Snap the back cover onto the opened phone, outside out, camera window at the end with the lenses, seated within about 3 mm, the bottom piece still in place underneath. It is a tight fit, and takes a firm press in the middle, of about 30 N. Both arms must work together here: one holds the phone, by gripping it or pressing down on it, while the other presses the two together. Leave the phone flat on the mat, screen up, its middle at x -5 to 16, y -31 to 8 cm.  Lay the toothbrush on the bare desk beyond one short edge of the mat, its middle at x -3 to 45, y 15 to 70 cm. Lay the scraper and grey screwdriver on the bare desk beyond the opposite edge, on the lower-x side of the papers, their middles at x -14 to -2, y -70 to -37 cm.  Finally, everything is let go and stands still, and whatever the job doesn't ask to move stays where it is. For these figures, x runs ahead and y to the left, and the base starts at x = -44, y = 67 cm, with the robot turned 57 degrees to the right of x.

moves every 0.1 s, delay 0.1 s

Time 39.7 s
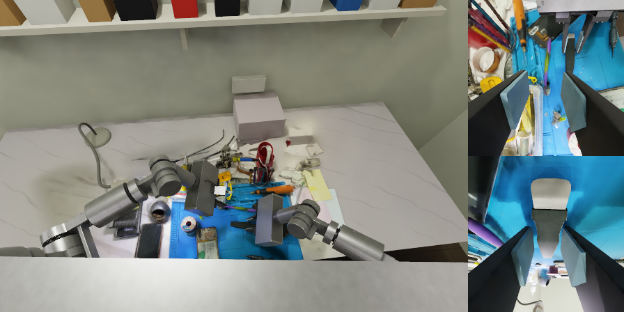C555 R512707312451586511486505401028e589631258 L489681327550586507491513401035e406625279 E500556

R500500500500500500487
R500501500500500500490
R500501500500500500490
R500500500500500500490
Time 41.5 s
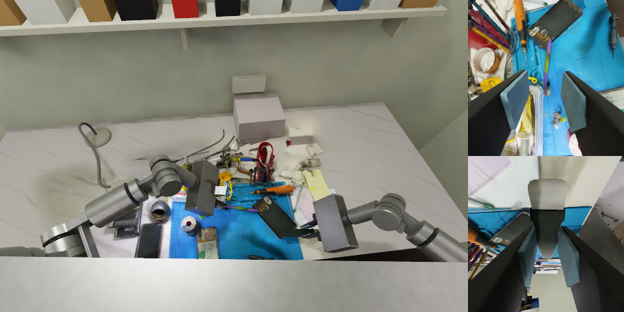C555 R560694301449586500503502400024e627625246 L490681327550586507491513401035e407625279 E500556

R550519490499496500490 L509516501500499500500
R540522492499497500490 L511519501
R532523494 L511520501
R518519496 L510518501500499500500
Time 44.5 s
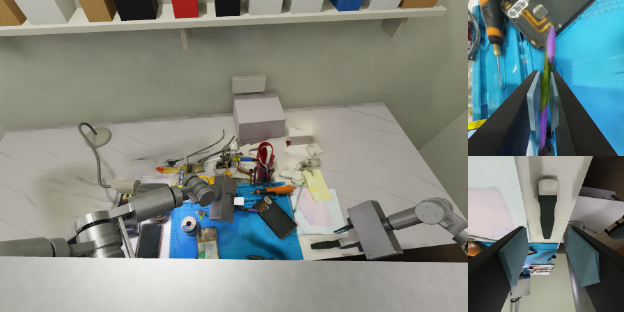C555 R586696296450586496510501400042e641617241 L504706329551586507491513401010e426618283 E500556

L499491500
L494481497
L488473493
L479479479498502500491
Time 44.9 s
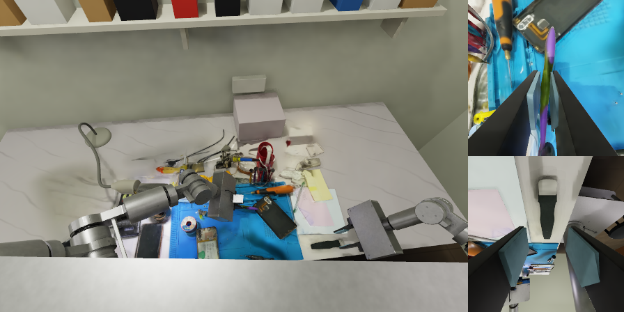C555 R586696296450586495510501400042e641617241 L503700329551586507491513401010e421621281 E500556

L472485466497503501491
L469493456497504502491
L469497451497505502491e472522463
R499500500 L467499449496505502491e476521458
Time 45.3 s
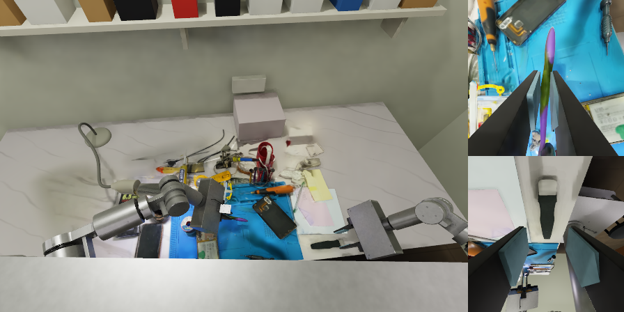C555 R586696296450586495510501400042e641617241 L491694314549587501485509402010e406629273 E500556

R497499500 L468499449496504501491
R485497497499502499500 L462502455495504502491
R473495494499504499500 L456504461494505502491
R459493491500504499500 L449505469493505502491e468502479
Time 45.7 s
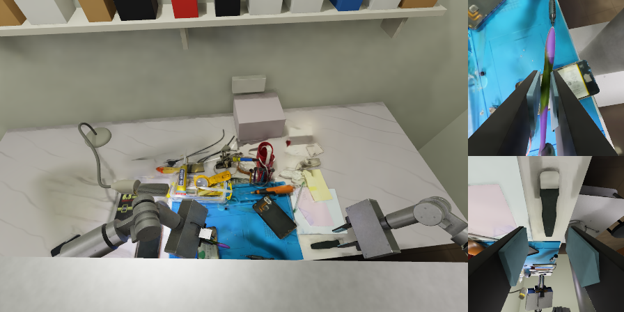C556 R583694296451587497507500400042e640618241 L475693294547588492478502403010e393634260 E500556

R452491489500505498500 L445507473492505503491e467499482
R448490487500505499500 L445506477493505501491
R447490487500505499500 L443506479495506500491
R448491488500505498500 L441506483497507499491
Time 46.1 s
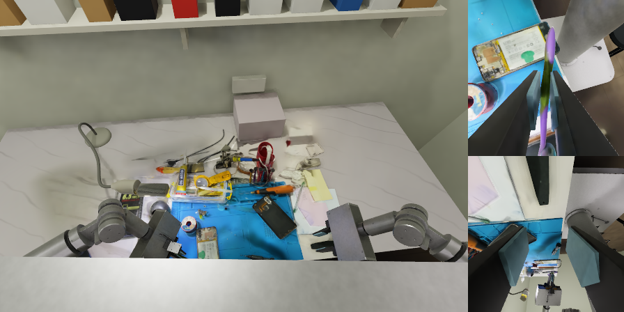C556 R563690292453588500498499400042e631624239 L452695283543588478469492405010e377632254 E500556

R449493489500505498500 L441505486498508498491
R452496489500505499500e459518493 L440505495500508499491
R453498490500505500500e458516491 L440505503502509500491
R454499489500505499500 L441505511504510501491
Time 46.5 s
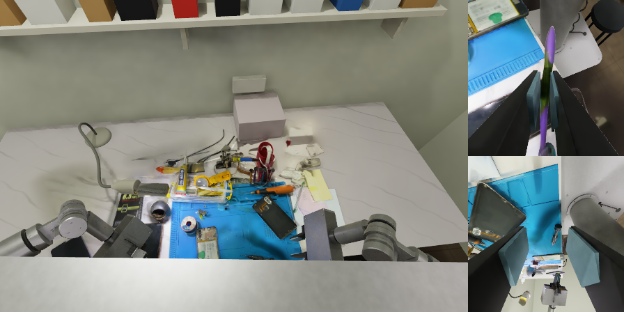C556 R542688288456590504490500401042e616631238 L428697279543586472457492410010e358624252 E500556

R456500490500504499500 L441505517506511501491
R464505492500503500500 L444507518505510500491
R472510495500502499500 L446509517504509501491
R482512498 L457512514503508501491
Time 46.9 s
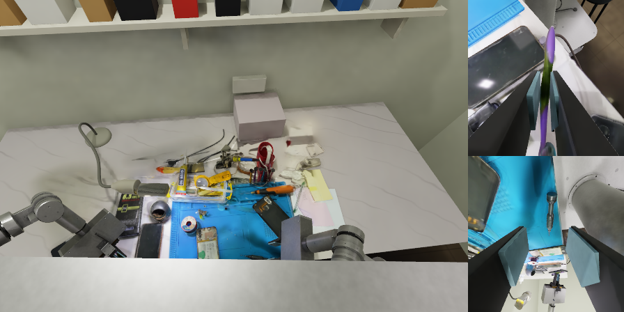C556 R526689285457590507484500401042e602634237 L404699285538588471443498418010e348615254 E500556

R490512500 L468515511501506500491
R496508500 L483514506
R499503500 L494513503
L499509501
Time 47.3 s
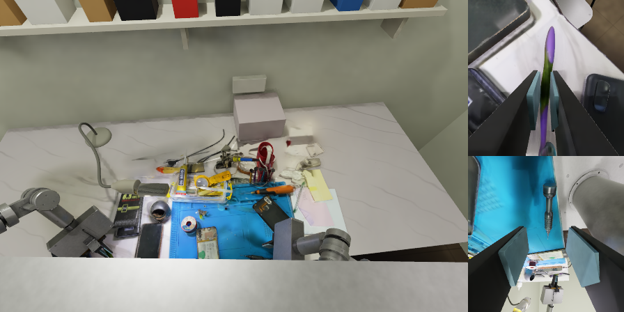C555 R523693285458591506483499401042e598635237 L392705289536588470437499422010e346613258 E500556

L500505500
L500503500
hold
hold
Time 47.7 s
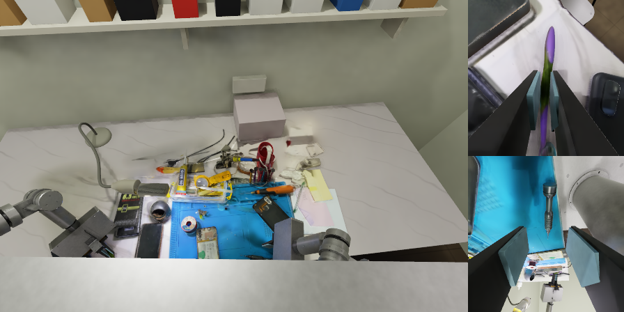C555 R522693285458591506483499401042e598635237 L392707289536588470437499422010e347614258 E500556

hold
R498505500 L500500500500500500514
R496509499 L500500500500500500510
R493517499 L499500501500500501513
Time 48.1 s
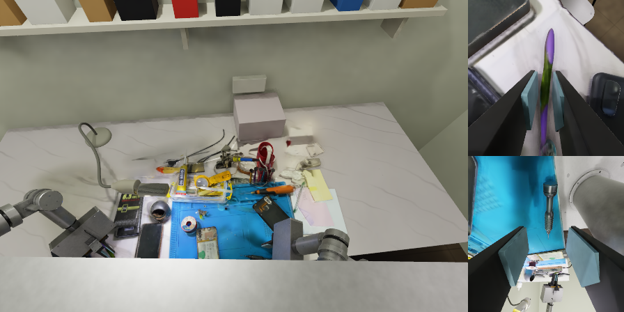C555 R522695285458591507483499401042e598635237 L392707289536588470437499422018e347614258 E500556

R490523499500500501500 L500500501500500500508
R490522499 L498494502
R492519499 L496489503
R494513500 L494482505
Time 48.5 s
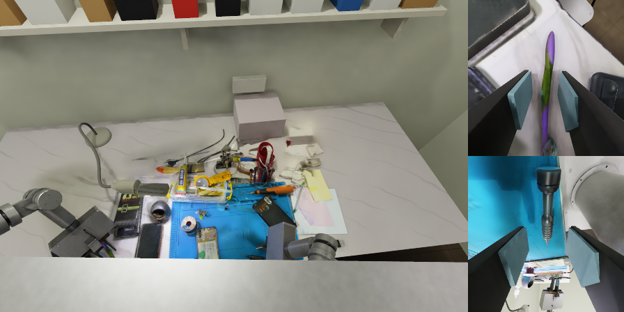C555 R518703285457590507483499401042e595635236 L391706290536588470437499422028e347613259 E500556

R496509501 L493476505
R498505500501500500483 L495483504
R499503500501500500483 L497490502
R499502500500500500479 L499496501
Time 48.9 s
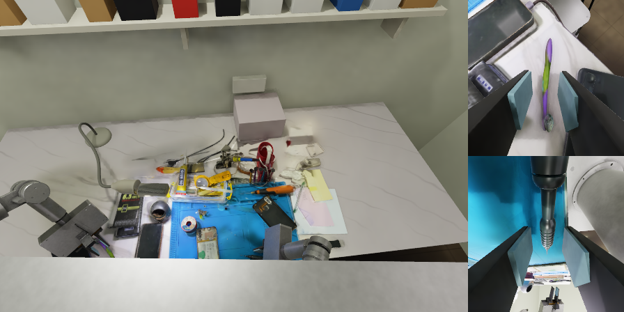C555 R517706285457590507483500401031e594635237 L389698291536588470437499422028e343609259 E500556

R500502500500500500484
R500501500500500500489
R500501500500500500494
R500500500500500500495
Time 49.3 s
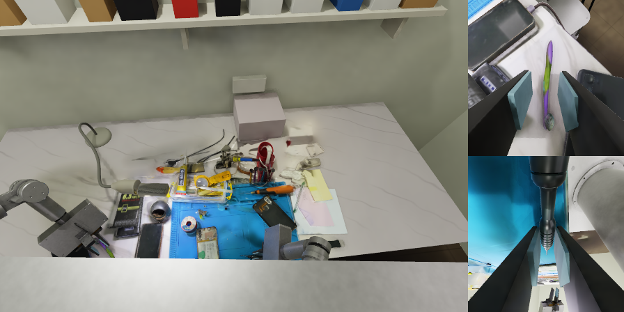C555 R516707285457590508483500401014e593635236 L389697291536588470437499422028e343609259 E500556

R500500499500500500495
R500501500500500500495
hold
R501495500
R501491500
R511484503500499500490 L507501498500499501534
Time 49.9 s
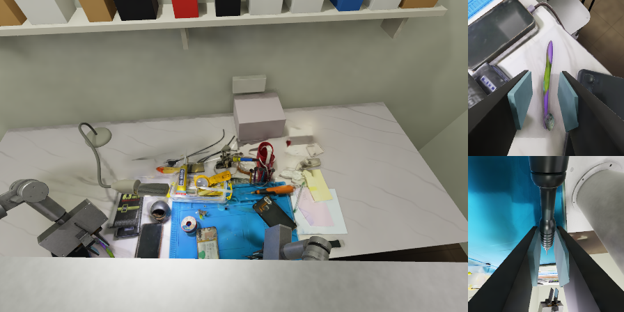C555 R516706285457590507484500401014e594635237 L389697291536588470437499422028e343609259 E500556

R522478505 L513501495499498501534
R538478508500497500490 L525501490498495500538
R550480510500496500490 L535502486498493500521
R557486513500496500490 L541503482497492500507
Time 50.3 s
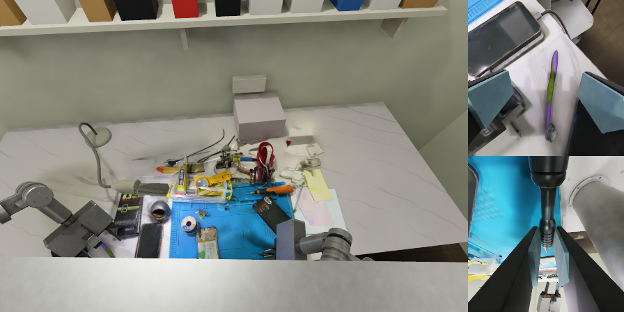C556 R528697286457590505487499401014e604634237 L396697289536588471442497418078e345611257 E500556

R557491512500496500490 L542503482497491501500
R561496513501497499490e538488498 L544503482497492501500
R562500513501496499490e536487496 L543502482497492500500
R561500513500496499490 L541502485496489502500
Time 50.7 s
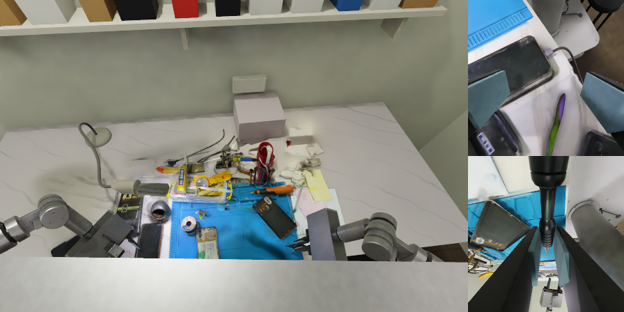C556 R553693291457590503494500400014e621629238 L414698282539588472454492412081e351619252 E500556

R562501512500496499490 L539502487495487504500
R562500513500496500490 L535500494494481508500
R562500513500497499490 L530499499492476513500
R560503513500497499490 L529499502492474514500
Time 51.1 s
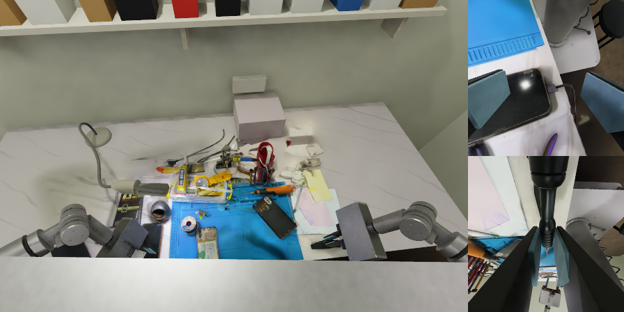C556 R578693295457590499502500400014e636621239 L429699278535590474480480404081e363627249 E500556

R557506512500497500490 L529498504492473514500
R551512511500497500490 L528498504492473514500
R546518510500497499490 L528499505493473514500
R539519509e498501510 L529499505499472512500
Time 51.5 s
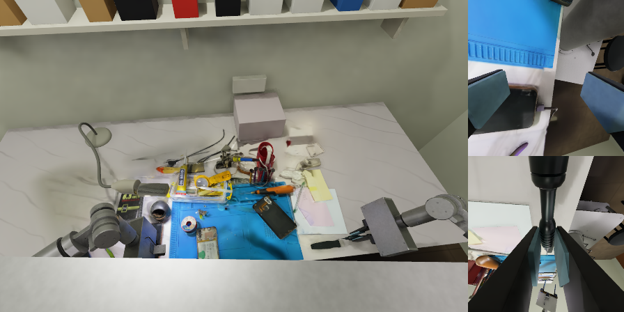C555 R602698299457590497507500400014e643615241 L440698279524594476525470408081e381634248 E500556

R534519508500498500490 L530498505505471511500
R519516504 L530498502507471510500
R509513503 L529499503509471509500
R503510501 L529499503509472508500
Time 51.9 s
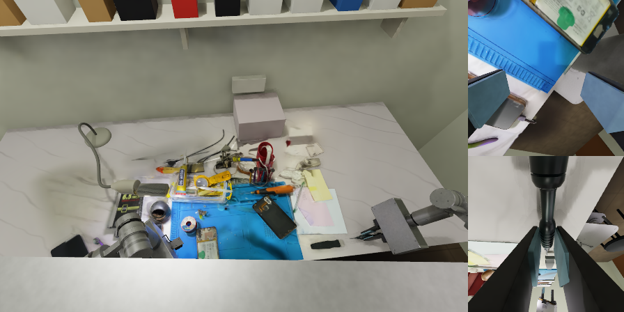C555 R614705301458591496510500400014e642615245 L452698282514599493567485428081e399638242 E500556

R500507501 L529499502508472508500
R499504500 L527500502506472505500
L526501502504474502500
L524501502503474501500
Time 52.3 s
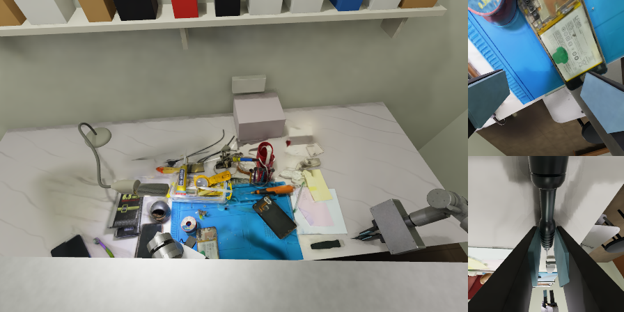C555 R614707301458591496509500400014e641616246 L463698284504600509592500462081e417637233 E500556

L524501503502474500500
L524502503501476499500
L522502503502477499500e514496511
L516501502502483500500e503500514
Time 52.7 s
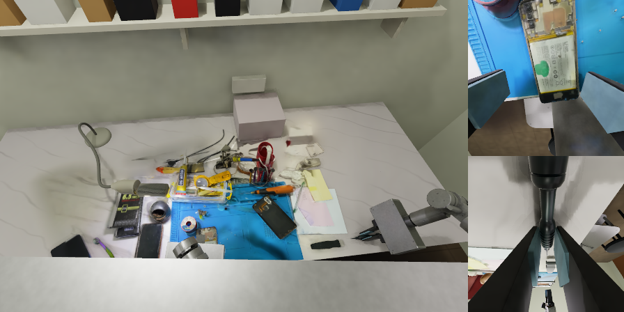C555 R614707301458591496509500400014e641616246 L473698285500599512600500500081e429633231 E500556

L509501504501490500500
L505501501500495500500
hold
hold
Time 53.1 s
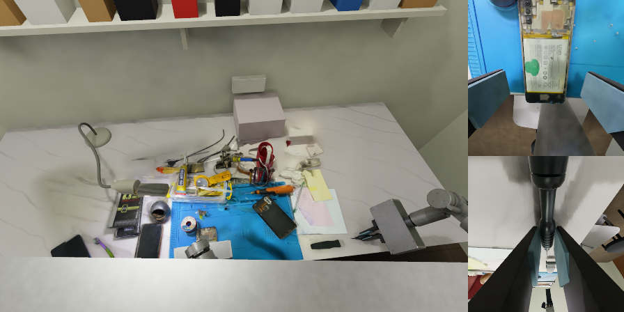C555 R614707301458591496510500400014e641616246 L476699285497599513599501514081e431633234 E500556

hold
hold
R500500500500500500514
R500500500500500500510
R500500500500500500513
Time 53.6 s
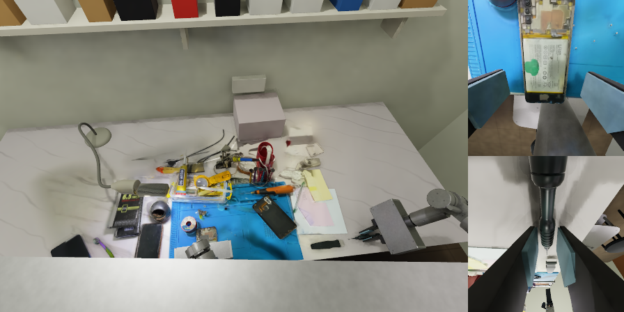C555 R614707301458591496510500400023e641616246 L476699285497599513599501514081e430633234 E500556

R501499500500500500508 Le494503506
R503495500 Le493503507
R504490501 L498500502
R504480501500501500500 L500500500
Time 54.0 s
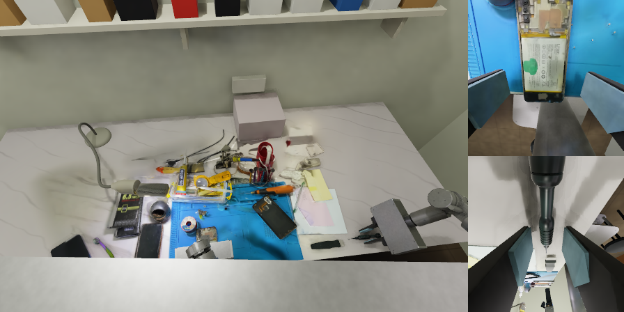C555 R614706301458590495510500401033e642616246 L476699285498599513599500514081e430633236 E500556

R503472501500502499500
R487474502500507498500
R471479502499511497500
R455486501498514496500
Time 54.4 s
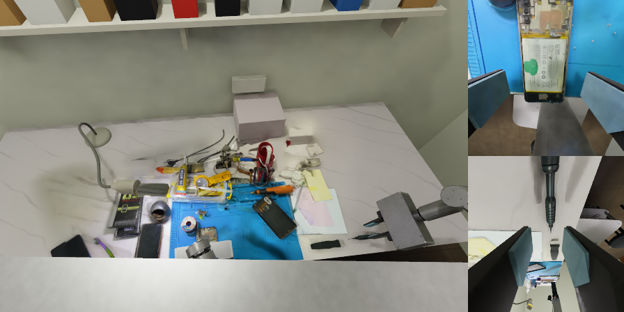C555 R612695303459591499501499400033e644614243 L476699285498599513599501514081e430633236 E500556

R445491502498517495500
R440492502498518495500 L500501501
R440491502498518495500 L499502502e495502505
R439491503498518495496e455528507 L499503502500499499500e494502505
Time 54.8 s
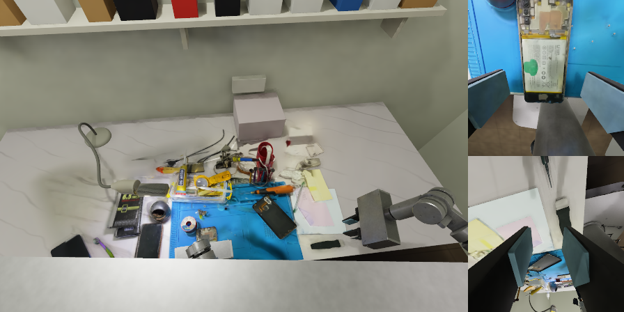C555 R589690304468595505474496404033e636620243 L476699286498599513599500514081e429633236 E500556

R439492503498518495500e447528510 L498503504
R437493503499519496500 L499505503500499500500
R438495503499519496500 L499507503
R438497503498518496500 L499508501
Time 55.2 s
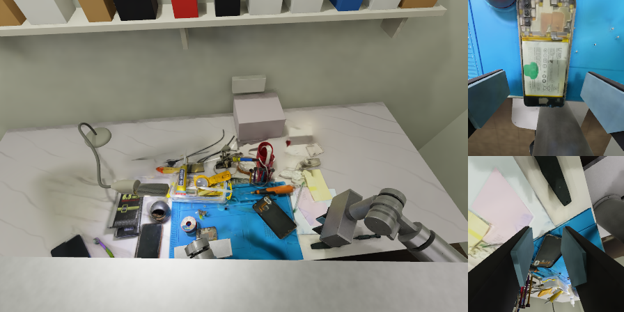C555 R565688305478597510446496416030e615630247 L476700287498599513599500515081e428634238 E500556

R438499503498518495500 L499509501
R443501503498517496500 L500508501
R448503502498515496500e443498507 L500506501
R466509502499510497500e463497504 L500503501
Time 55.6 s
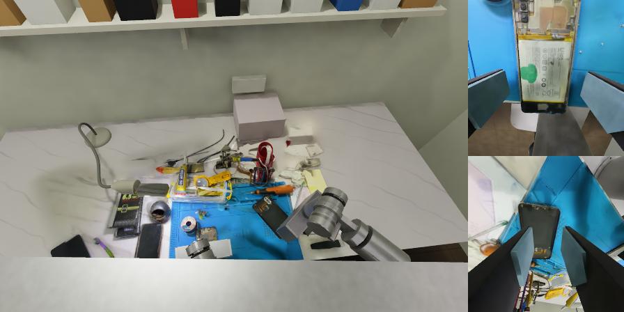C555 R541688307488599511425498434030e591632253 L476703287498599513599500515081e427634239 E500556

R479513501500504500500
R494513501
R498509501
R500504501
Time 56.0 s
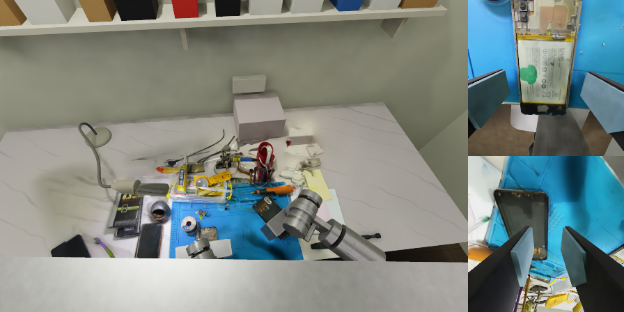C555 R533693308490599511421499439030e582632254 L476704287498599513599500515081e427634239 E500556

Re504499505
Re504499505
R502501501
hold
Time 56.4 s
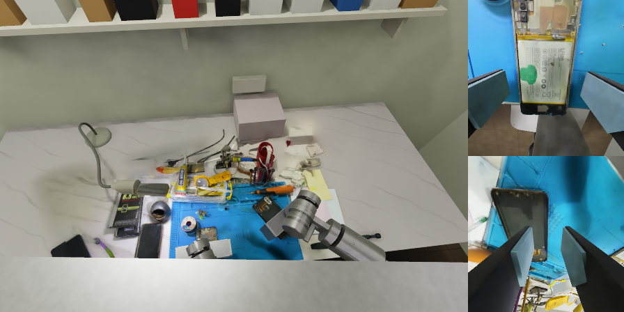C555 R533693308491599511421499439030e583631255 L476704287498599513599500515081e427634239 E500556

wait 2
R499505499501500499500
R499509499502500498500
R498516499503499498500 L500501500
R498523500504499498500
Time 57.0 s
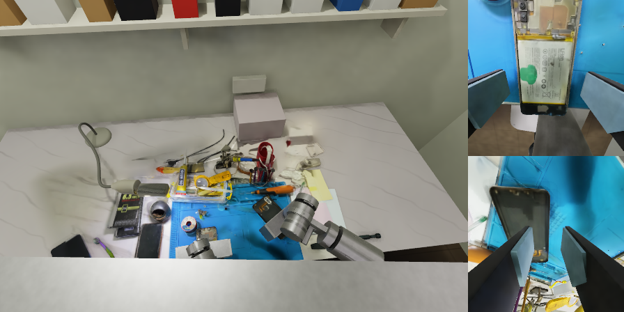C555 R533696309492599514421502438030e583631255 L476704287498599513599500515081e427634239 E500556

R499523501 L499503500
R499521501e503499504 L498504501
R500516502e504499506 L498505501500499500500
R501511503 L499506501
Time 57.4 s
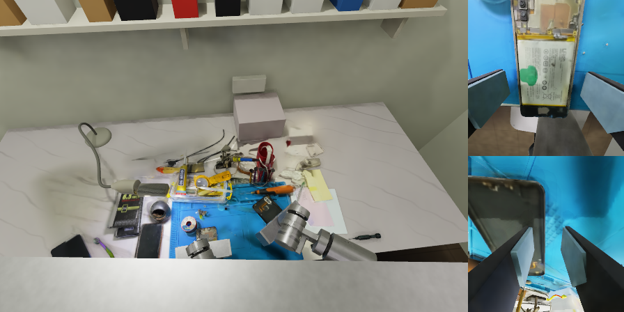C555 R531705309493598516422505438030e582632254 L475705287498599513599500516081e427634239 E500556

R500508502501500500493 L499507501
R500506501501500500493 L499507501
R500504500500500500486 L500506501
R500502500500500500488e505499506 L500506501
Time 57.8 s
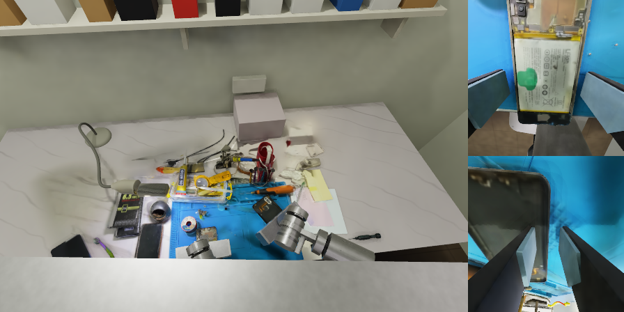C555 R531708310493598517422505438022e583631255 L475707288498599513599500516081e427634239 E500556

R501501500500500500488e506499507 L500504500500500500491
R502501501500500500492 L500502500500500500491
R500500500500500500492 L500501500500500500489
R500500500500500500495 L500501500500500500492
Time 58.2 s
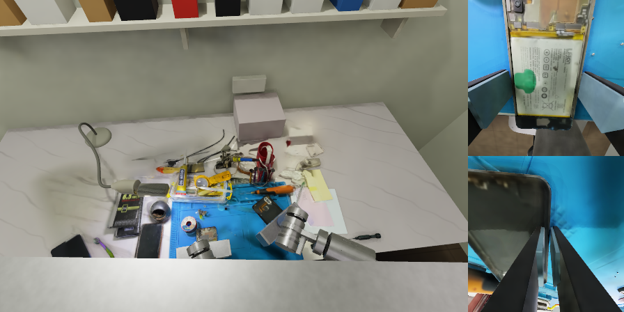C555 R532708309493598517422505438004e584631256 L475709288498599513599500516073e426634240 E500556

L500501500500500500492
L500501500500500500492
L500500500500500500492
hold
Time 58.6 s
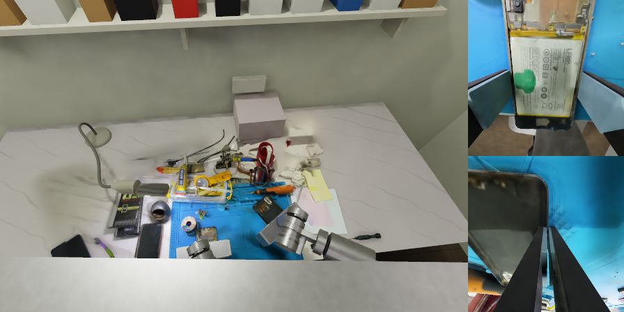C555 R532708309493598516422505438001e584631256 L475709288498599513599500516072e426634240 E500556

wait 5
R500499500 L500499500
R500497500 L500498500
R500493499500499500500 L502492500
R500490497500497500500 L503487501
R498490492499491500500 L505482501501501499490
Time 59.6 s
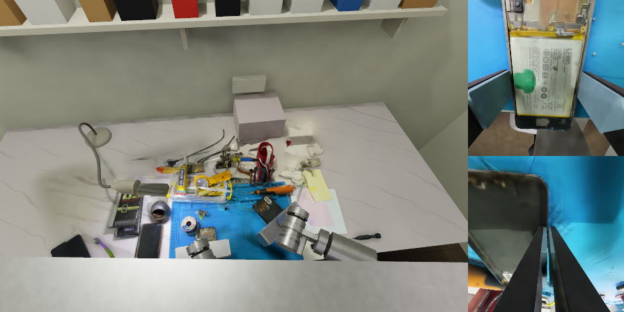C555 R531706309493598517422505437001e585631256 L475707288497599513599501517072e427634240 E500556

R497490488499485500500 L506478501
R497491484499480500500 L508481503502508498490
R497493480498476500500 L510484505503515497490
R497495478498475500500 L510491506505521496490
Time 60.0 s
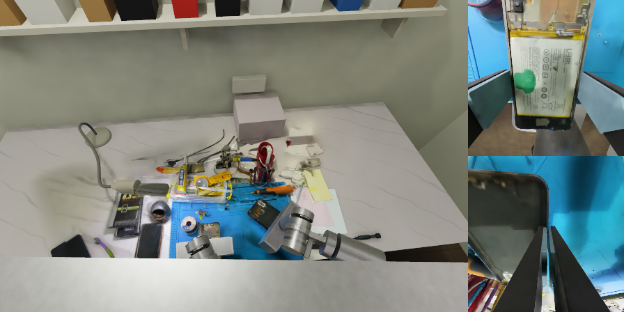C555 R530702304490599514437504423001e588631256 L478699289500599515599498511072e428634240 E500556

R497496479499475500500 L512496508507527495490
R497498479499475500500 L512500508507530495490
R497500478498475500500 L512500509507530495490e482504503
R497501479498475499500 L511500508508530495490e484504498
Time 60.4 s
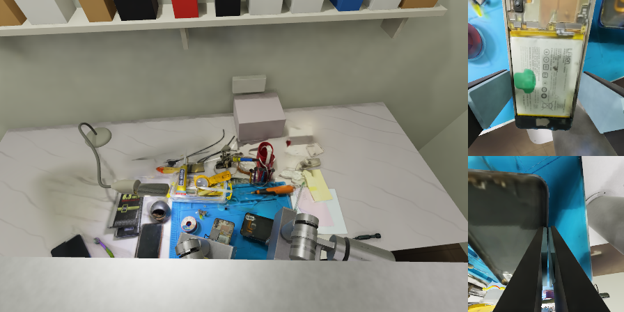C555 R528700295485599506471502404001e592631257 L483697291515597520596491472072e419636244 E500556

R497502480499476499500 L512500504507530494490
R497504483499480500500 L509500500507530494490
R498506486499484500500 L508499498508530494490e479502503
R499508492500490500500e498502496 L507499492508531495490e483502498
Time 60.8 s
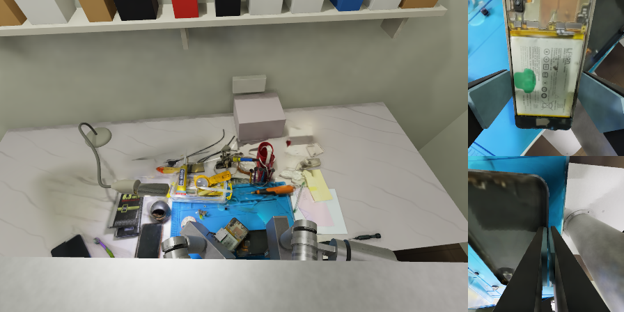C555 R526702285485599498508499400001e594630259 L489697293535592519567489427072e409637247 E500556

R500510496500496500500e498503494 L508498488507530494490
R500511497 L506498488507530494490
R500510499 L506498488507529495490e485498512
R501508500 L508493491506524491490e488500502
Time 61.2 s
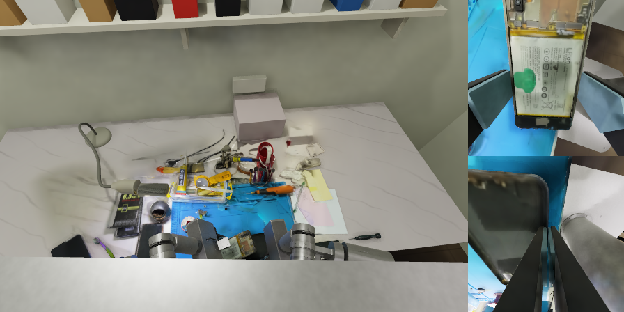C555 R526705284485599497514500401001e594630258 L492696287550586508526494404072e400637251 E500556

R500506500 L512488492504518486490
R500504500 L513481494502509480490
L515473498500501475490e480501484
L512468500497496472490e482502477
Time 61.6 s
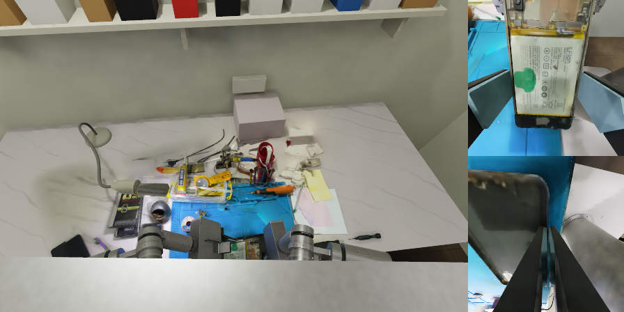C555 R526707284485599497514499401001e594630258 L498689284572570499503496400072e392636252 E500556

L510464500495493471490
L502462503495493472490
L498460503495494472490
L491461506496494474490e490499486
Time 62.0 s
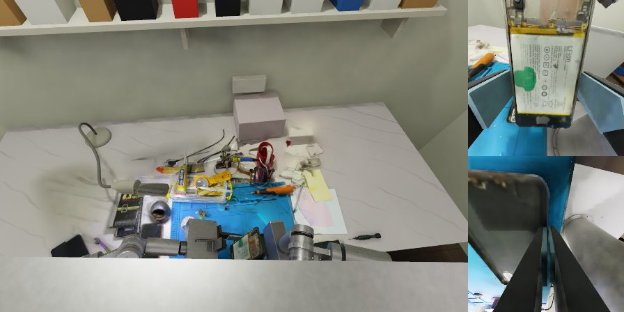C555 R526707284485599497514500401001e594630258 L502672284594533503508485401072e382635247 E500556

L487458508496494473490e512508459
L486457510496493473490e520508457
L486466510496493479490
L491478504497496486490
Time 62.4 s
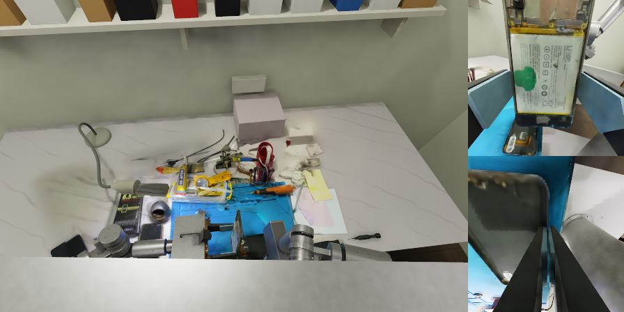C555 R526707284485599497514500401001e594630258 L497655287600498509509476403071e383636239 E500556

L495487503499498492490
L498494502500499496490
hold
hold
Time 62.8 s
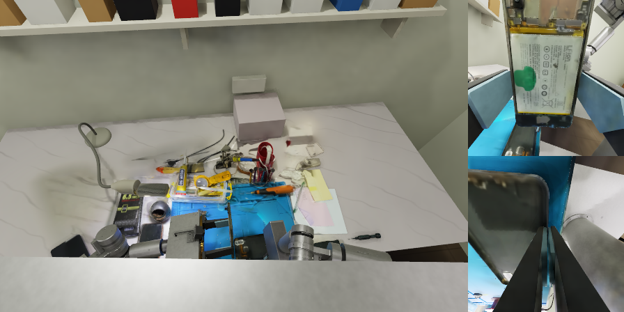C555 R526707284485599497514500401001e594630258 L495651289598487513509474404071e386637235 E500556

hold
hold
hold
R500501500500500500514
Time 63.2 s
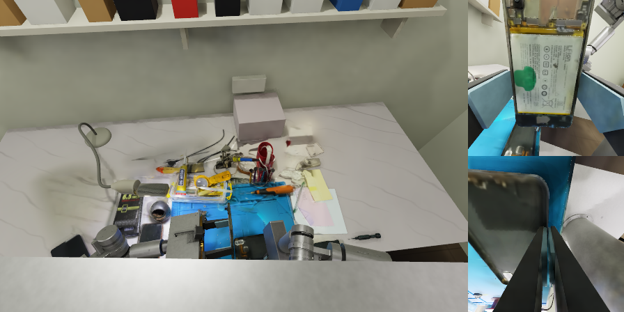C555 R526707284485599497514500401001e594630258 L495651289598487513509473404071e386637235 E500556

R500500500500500500514
R501500500500500500515
R500500500500500500508
R500496500
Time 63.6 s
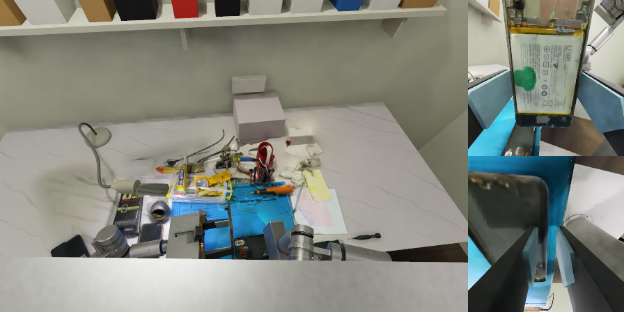C555 R526708284485599497514499401021e594630258 L495651289598487513509473404071e386637235 E500556

R500492500
R499484501499500504533
R498477502498501508533
R498470504495503517540
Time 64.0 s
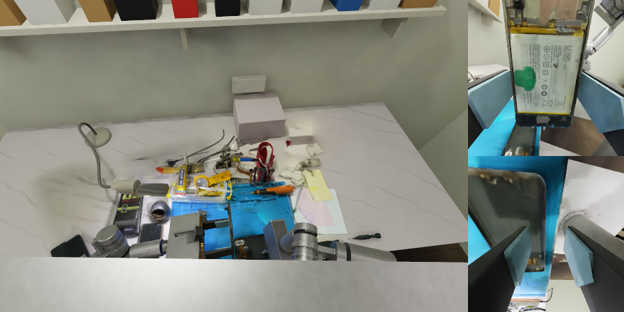C555 R525702284481598496515499401045e597630258 L495651289598487513509473404071e386637235 E500556

R496465505493504525529
R498463508493506528515
R497462508492506530500e537497481
R498462508491506531500e530497481
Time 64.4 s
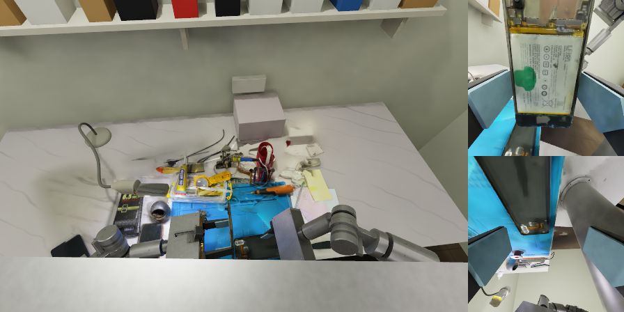C555 R523686286445583490510495401082e611629254 L495651289598487513509473404071e386637235 E500556

R497461508491506531500
R495461508492506531500
R491462507492506531500
R487462506491506531500
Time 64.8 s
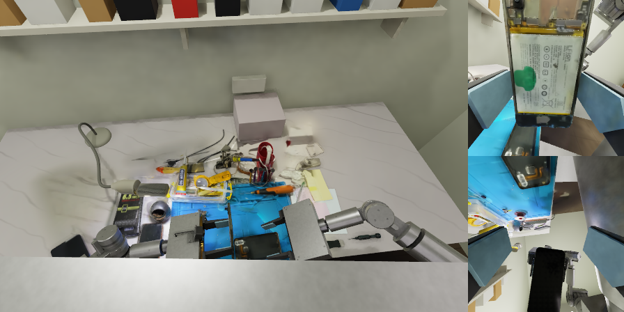C555 R520669289412546488507487401082e619628247 L495651289598487513509473404071e386637235 E500556

R484461505491506531500
R482460505491506531500
R482461505491505531500
R482469504493504524500
